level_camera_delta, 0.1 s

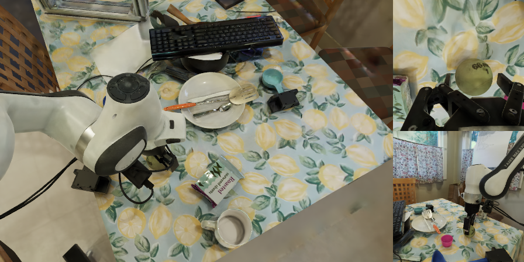R -109 677 254, 0 100 1, -76 0 64, 81. Camera 717, 0 89 45, 100 0 0

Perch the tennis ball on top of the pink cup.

R502506504500500500458
